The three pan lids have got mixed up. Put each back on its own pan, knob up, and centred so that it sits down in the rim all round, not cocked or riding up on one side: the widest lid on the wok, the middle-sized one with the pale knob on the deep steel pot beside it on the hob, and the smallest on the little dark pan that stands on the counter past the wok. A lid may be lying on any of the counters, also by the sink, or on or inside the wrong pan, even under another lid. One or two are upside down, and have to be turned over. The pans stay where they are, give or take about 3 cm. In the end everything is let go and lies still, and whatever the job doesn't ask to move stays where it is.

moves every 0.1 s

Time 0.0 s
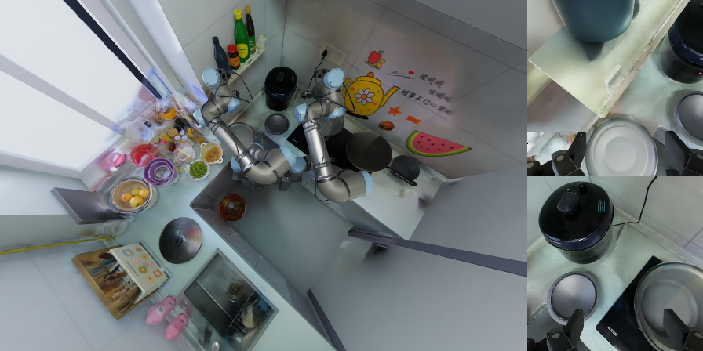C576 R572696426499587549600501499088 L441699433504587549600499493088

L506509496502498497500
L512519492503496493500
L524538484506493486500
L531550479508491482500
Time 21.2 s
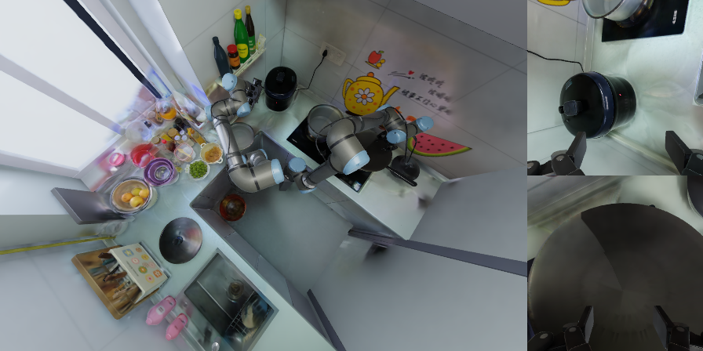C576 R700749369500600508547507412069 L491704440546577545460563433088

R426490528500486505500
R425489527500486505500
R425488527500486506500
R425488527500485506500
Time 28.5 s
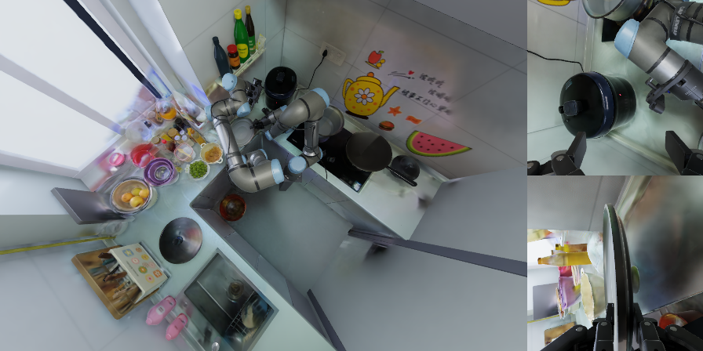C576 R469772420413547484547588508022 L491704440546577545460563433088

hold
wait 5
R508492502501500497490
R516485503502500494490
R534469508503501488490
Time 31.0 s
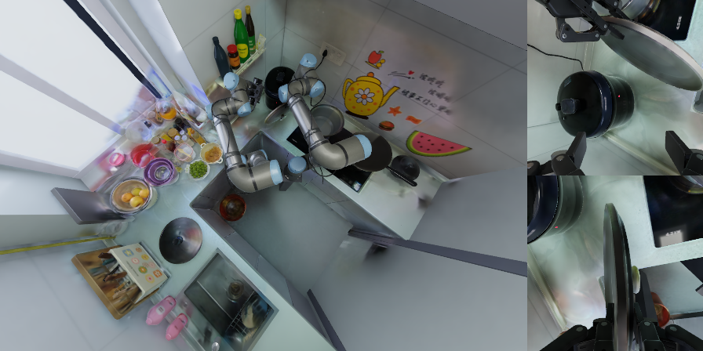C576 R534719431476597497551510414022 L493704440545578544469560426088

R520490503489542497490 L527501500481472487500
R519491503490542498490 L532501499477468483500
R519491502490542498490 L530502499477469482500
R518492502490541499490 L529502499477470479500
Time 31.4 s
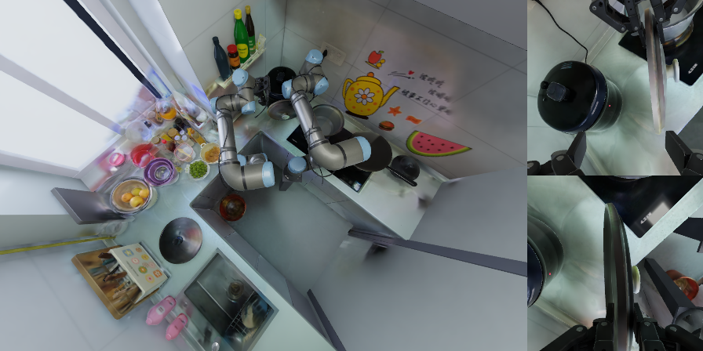C576 R541715432477597497499497400022 L504704440546580539512538408088

R519492502490541499490 L529501499477471478500
R520493502489540501490 L529501498476472477500
R521494502487540502490 L529502497475473479500
R522495502485539505490 L528503496473472482500
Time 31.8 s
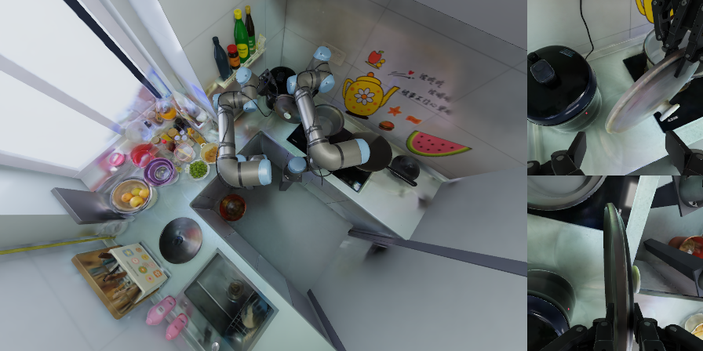C576 R548712432474597496456485412022 L513705439554577533547505412088

R523496503484539507490 L528502495472472485500
R526498503484538509490 L529503494470472488500
R527499503483538511490 L529503494470472489500
R528500503483537513490 L531504492470471489500
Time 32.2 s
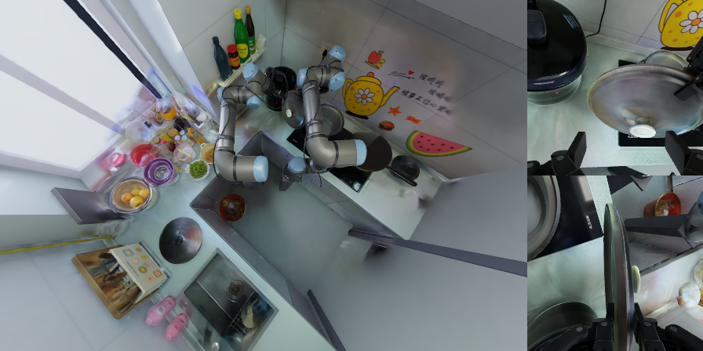C576 R558711433458591493421460454022 L525706437557579523575462445088

R528500503483536514490 L532504491472470488500
R534504504484528519490 L534505490474469487500
R540507504486522524490 L534505491477468487500
R540510504491511525490 L526504492483475490500
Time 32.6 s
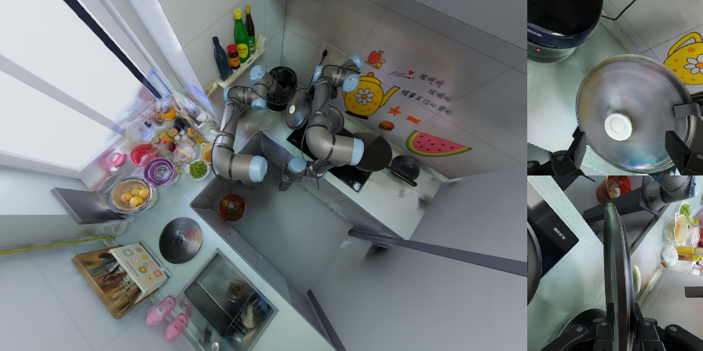C576 R571712434435575495425434491022 L537707433561577521579439493088

R534509504494505522490 L518503494488483493500
R519507503498500513490 L508502497495493497500
R508504501499501506490 L504501498498497498500
hold
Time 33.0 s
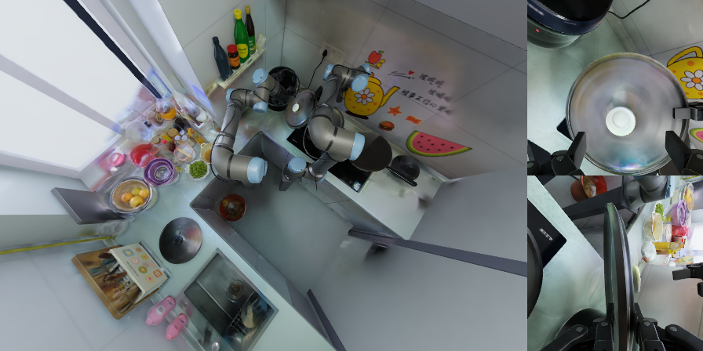C576 R577714435423564494436423495022 L540708432562575522576436506088

hold
hold
hold
L504506500500500498500
L509512500501500497500
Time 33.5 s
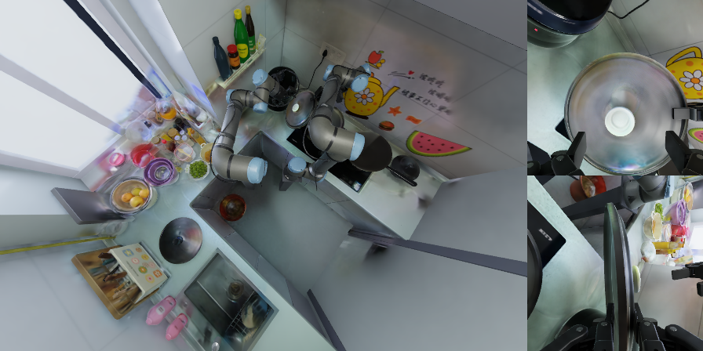C576 R577714435423564494436423495022 L541709432563574523575435506088

L518525501502499492500
L524534501503499489500
L525534501502499491494
L522527501501499495494
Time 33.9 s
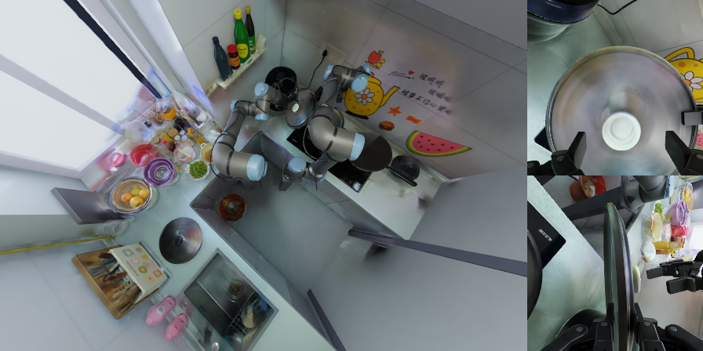C576 R577714435423564494436423495022 L548719432570567526568427504088

L519520501500499498490
L516517501500500499495
L512511501500500500495
L508508501
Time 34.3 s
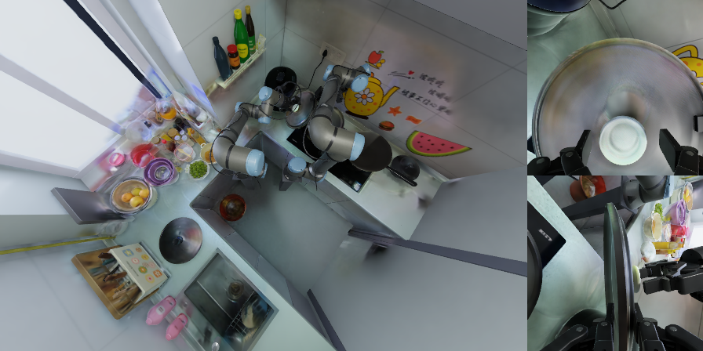C576 R577714435423564494436423495022 L554725433571565526567426504077

L504504501
L502503500
hold
hold
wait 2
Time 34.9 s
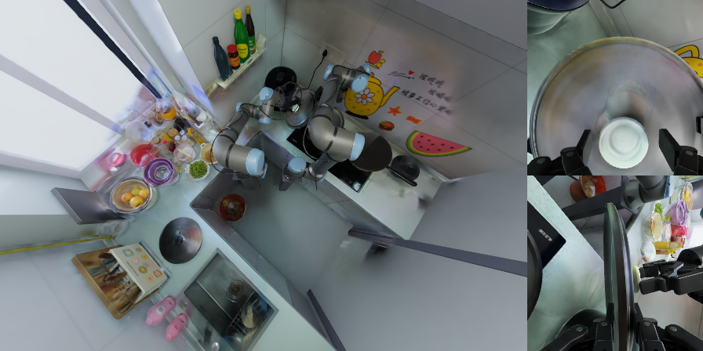C576 R577714435423564494436423495022 L555726433571565526567426505077

L500500500499500500460
L500500500499500500460
L500500500500500500460
L500500501500500500460
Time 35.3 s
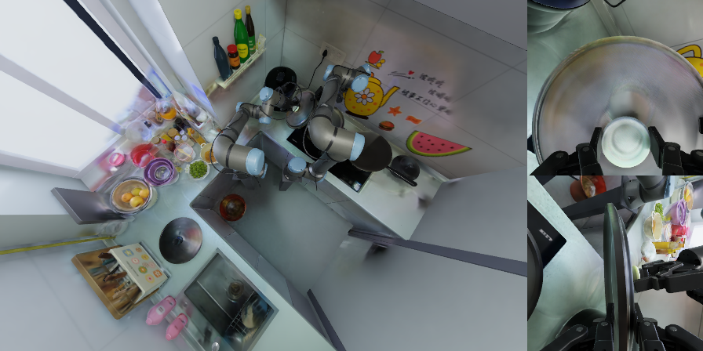C576 R578714435423564494436423495022 L555726433571566526567426506056

L500498500501501500460
L500498500501501500460
L500498500501500500460
hold
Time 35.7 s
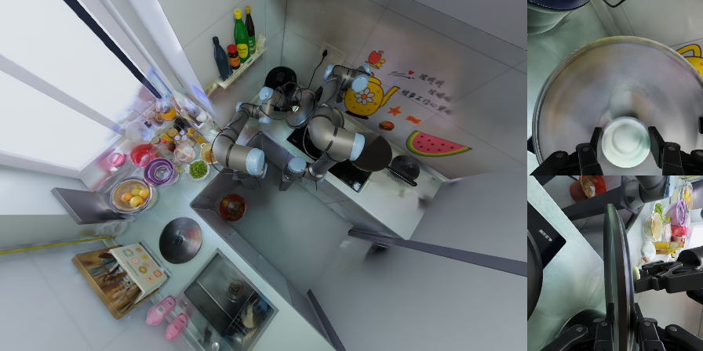C576 R577714435423564494436423495022 L554726433571566526567426505056

hold
hold
hold
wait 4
R499500500500499500531
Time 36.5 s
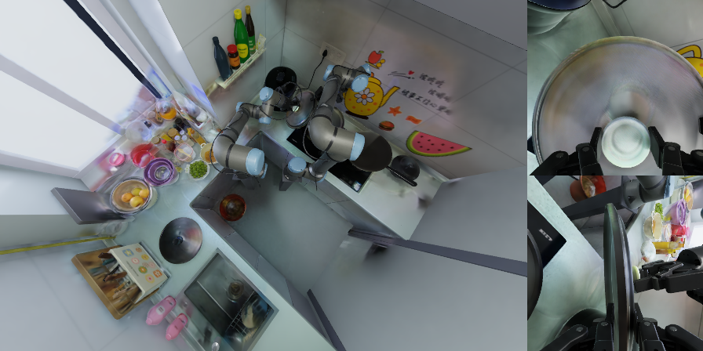C576 R577714435423564494436423495022 L554726433570566526567426505056

R499500500500499500531
R500499500500500500531
R501499501500500500522
R507493502500500500509
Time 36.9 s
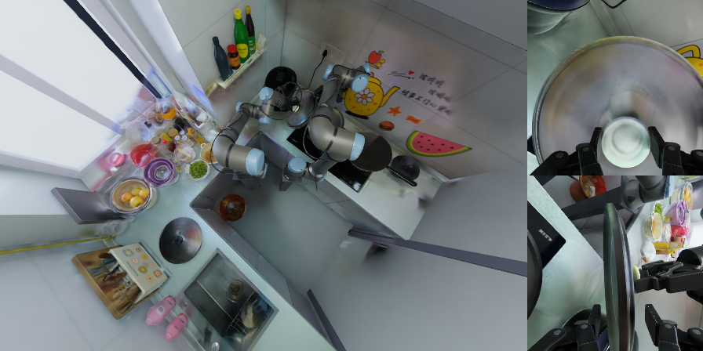C576 R577713435423564494436423495053 L555726433571566526567426505056

R512487502
R526477500501499499500
R536471498501497498500
R549482483504489494500
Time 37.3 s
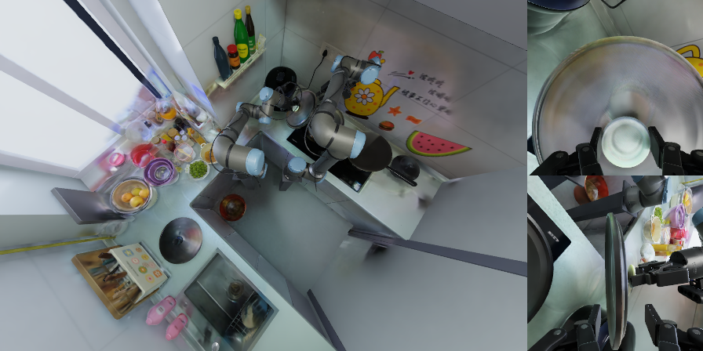C576 R585706435424565493436424493053 L555726433571566526567426505056

R554498470507481490500
R559511458510476487508 L503501499501504502490
R560512457510475487508 L506501499503508505490
R561513455510475487511 L513501498506515510490
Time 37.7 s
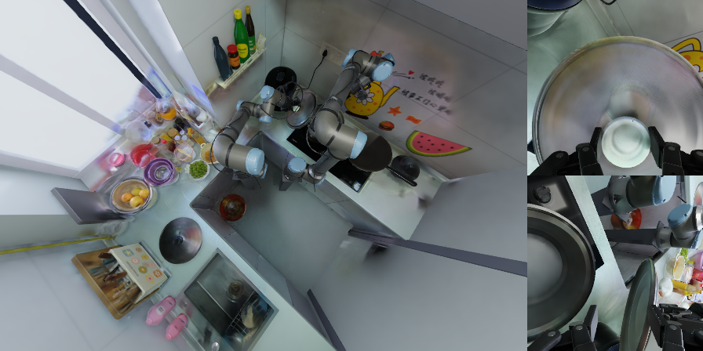C576 R609708420440578481431438464060 L556726433570568523570429498056

R560513456509474487500 L517502498508520513490
R560512456510474487507 L520502497509523515490
R560512456510474487500 L519503497509523516490
R560512456510475487508 L520502497509523516490
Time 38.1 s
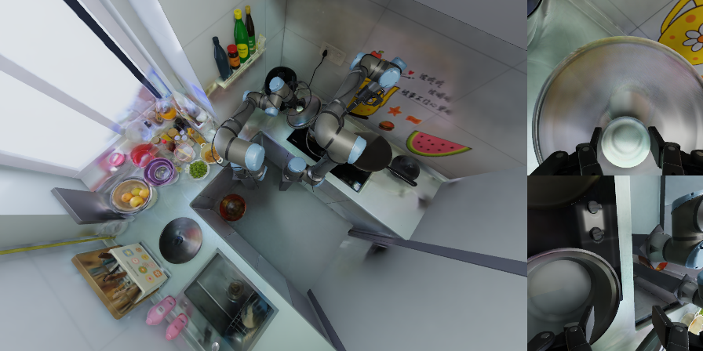C576 R628712406459588475437453438067 L562726432563577514577442473056

R560512456510475487505 L520503497509524516490
R560512456510475487508 L521503497509523515490
R560512456510475487500 L522504497509523515490
R560512456510475487507 L526505497509522515490
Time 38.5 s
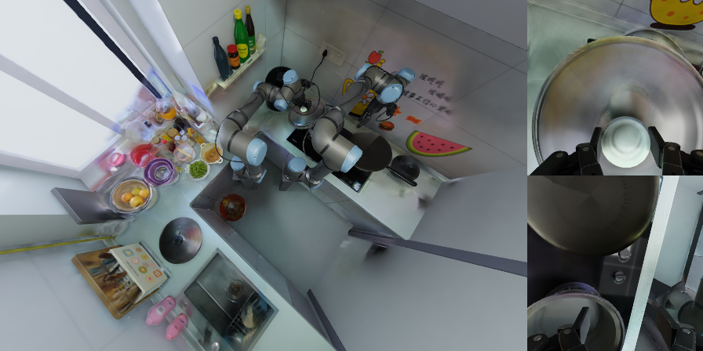C576 R653717388485596478458474413076 L571727431548588507573465441056

R560511456510474487500 L529507497509522515490
R559511456510474487507 L533510496508521514490
R559511456510474486500 L536511496508520514490
R557511457509476487508 L541513495507519513490
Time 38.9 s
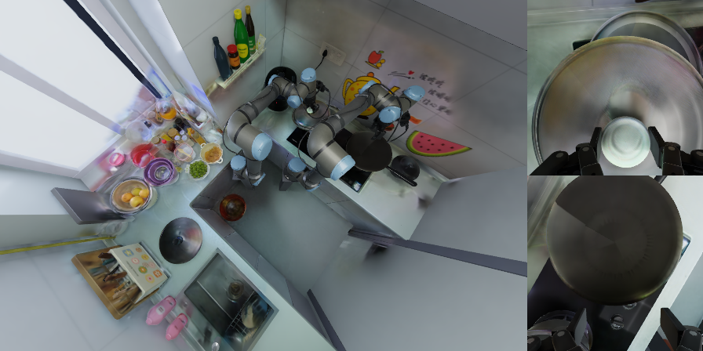C576 R676722372508599490486491401083 L584730429533594506559484420056

R557511459509476487505 L545514495507519513490
R542508469507482491505 L548517495507518512490
R530507478505487494500 L550518494507517511490
R512504490502495497500 L539515495505512508490
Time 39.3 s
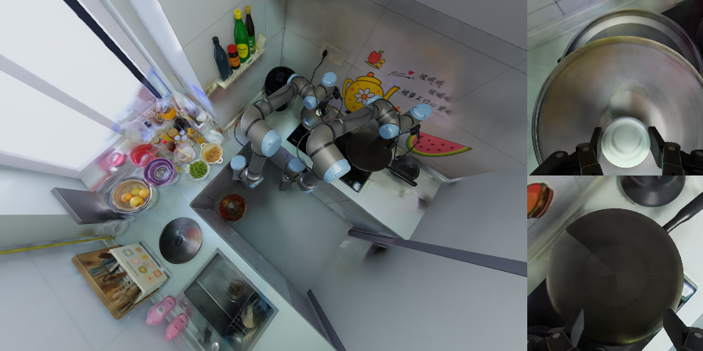C576 R690724361520598501507500400087 L601735427521597509540500409056

R505503496 L528511497503508506490
L512506499501503503490
L505503499
hold
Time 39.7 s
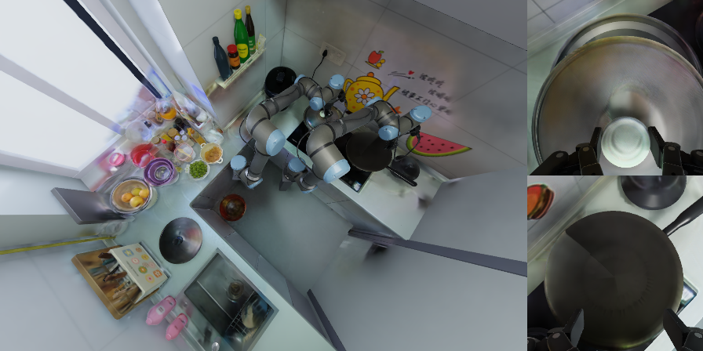C576 R691725361521598502507500400087 L606737426518598510536503407056

hold
L506504502
L513506503
L529511506
L539515508500500501490
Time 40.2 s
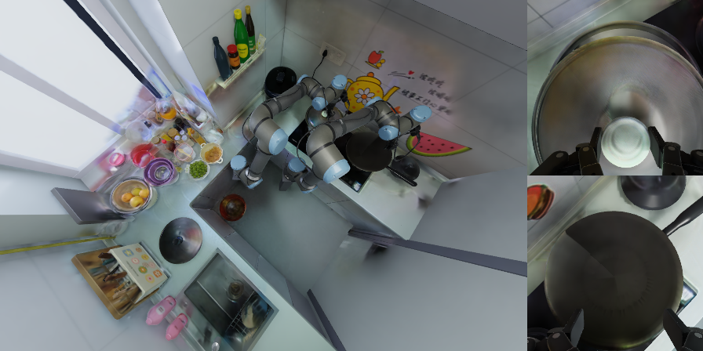C576 R691725361521598502507500400087 L613739428518598510536502407056

L533517507
L519517504
L506515501
L503514501
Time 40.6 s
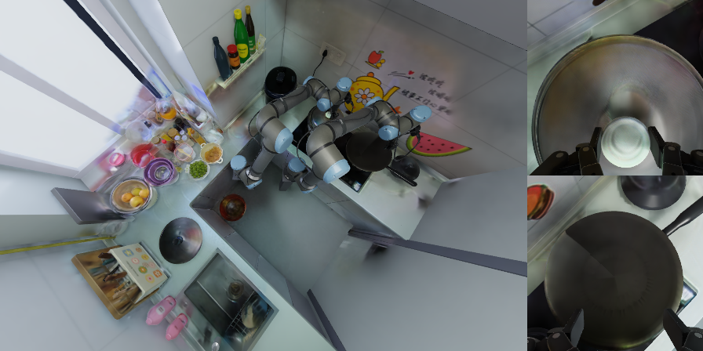C576 R691725361521598502507500400087 L620744429518598510536503407056

L500510500
L500509500
L500505500
L500504500
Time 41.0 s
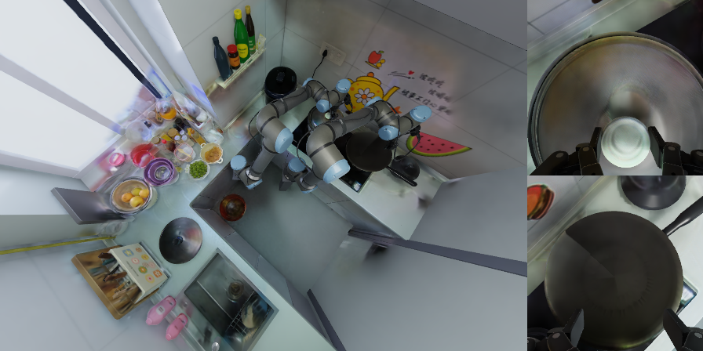C576 R691725361521598502507500400087 L620746429518598510536503407056

hold
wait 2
L500503500
L500504501
L500504501
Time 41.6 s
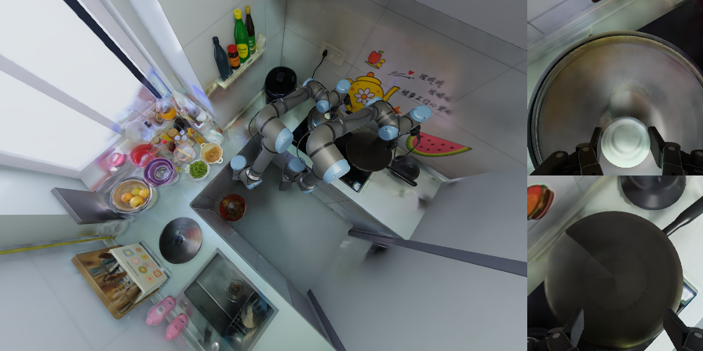C576 R691725361521598502507500400087 L620747429517598510536503407056

L500504501
L500503500
L500503500
L499503500500500501527
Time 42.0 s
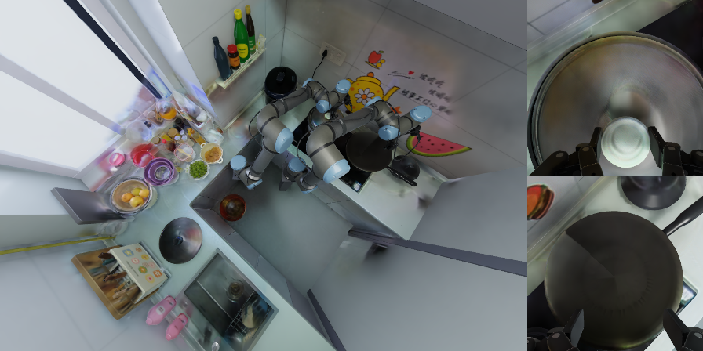C576 R691725361521598502507500400087 L620747430518598510536503407056

L499503500500500501527
L499503500500500501527
L500502500499500501522
L500500499499500500508
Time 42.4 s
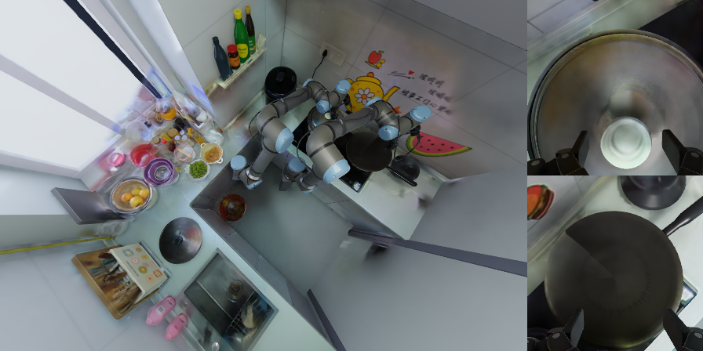C576 R691725361521598502507500400087 L620748430517598510536503407083

L500500500
hold
L500498501
L500498500
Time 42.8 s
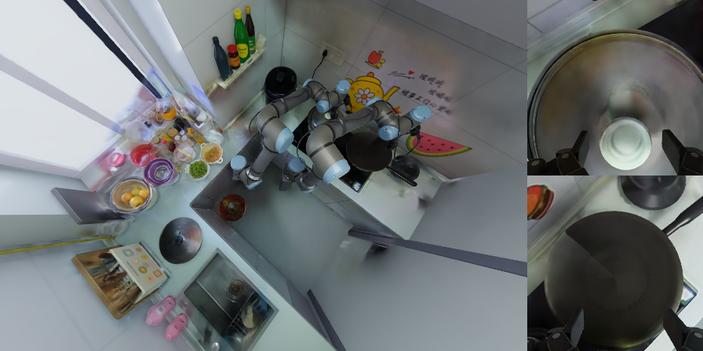C576 R691725361521598502507500400087 L620748430517598509536503407083

hold
hold
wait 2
L500489500
L500477500
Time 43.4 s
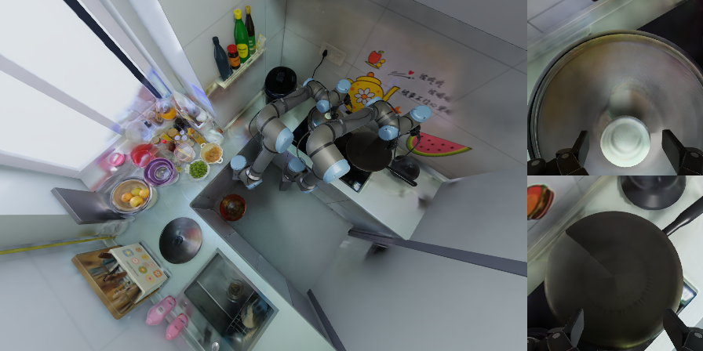C576 R691725361521598502507500400087 L620747429517598509536503407083

L490466501
L479465503500499498500
L456481506499499495500
L440498507499498493500
